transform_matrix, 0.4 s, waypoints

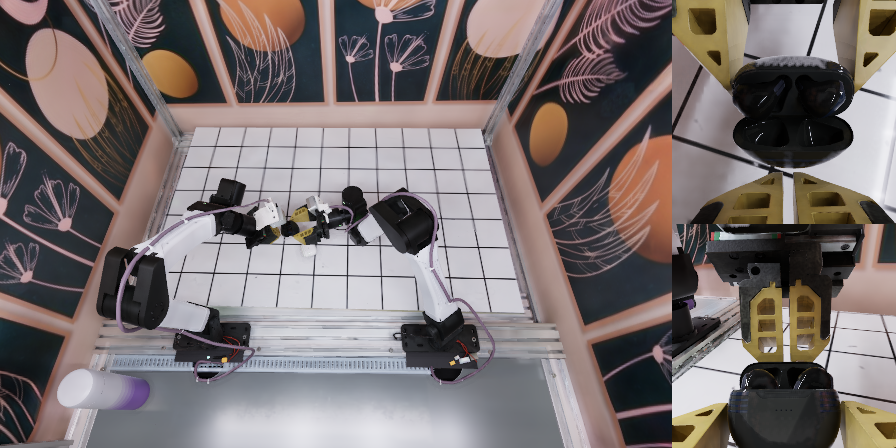R 281 87 103, -28 96 -1, 96 28 -2, 50. L 266 142 96, 17 -61 -77, -96 -28 1, 0. Camera -186 -53 947, 49 2 -87, 1 -100 -2
right matrix: 0.018 0.961 -0.277 0.281 0.011 0.277 0.961 0.087 1.000 -0.021 -0.005 0.103; gripper: 0.050
left matrix: 0.224 -0.959 0.174 0.266 -0.737 -0.284 -0.613 0.142 0.637 0.009 -0.771 0.096; gripper: 0.000

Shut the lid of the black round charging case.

right matrix: 0.019 0.959 -0.282 0.281 0.011 0.282 0.959 0.087 1.000 -0.021 -0.005 0.103; gripper: 0.037
left matrix: 0.220 -0.961 0.169 0.271 -0.740 -0.277 -0.613 0.125 0.636 0.010 -0.772 0.114
